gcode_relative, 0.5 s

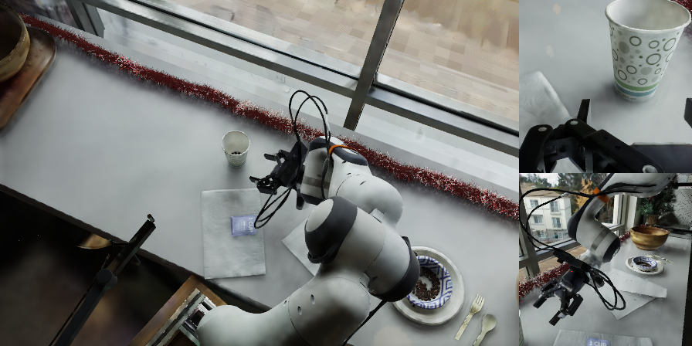R 476 348 61, -16 89 -43, 99 17 0, 88. Camera -19 -36 1270, 36 27 -89, 63 -78 1

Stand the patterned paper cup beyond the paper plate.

G91 G1 X0.2 Y-0.4 Z0.5 A-0.1 B0.0 C0.2 S87.6
